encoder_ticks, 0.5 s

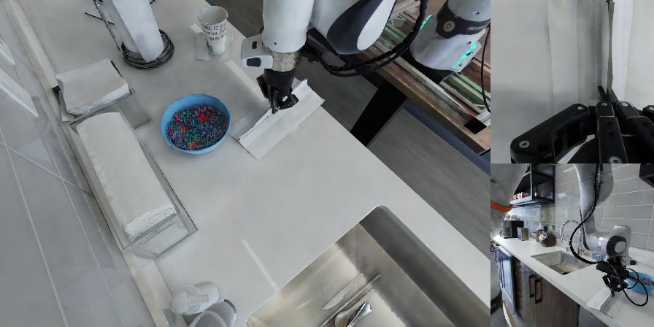R joints -25 28 12 -128 -11 155 -14, 526 -109 192, -1 1 -100, -15 99 1, 2. Camera 837 218 739, -24 -37 -90, -83 55 0
1767,2367,2183,595,1928,3808,1893,2

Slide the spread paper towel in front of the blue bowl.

1771,2389,2161,618,1924,3814,1910,0
